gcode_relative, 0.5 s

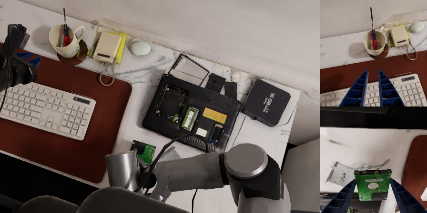R 206 56 63, 16 3 -99, -3 100 3, 70. L 386 417 169, 60 -9 -79, -15 -99 0, 19. Camera 144 -34 1177, 22 7 -97, 32 -95 0

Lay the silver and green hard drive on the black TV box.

T1 G91 G1 X81.8 Y-86.6 Z16.8 A0.2 B-0.2 C-3.5 S28.7
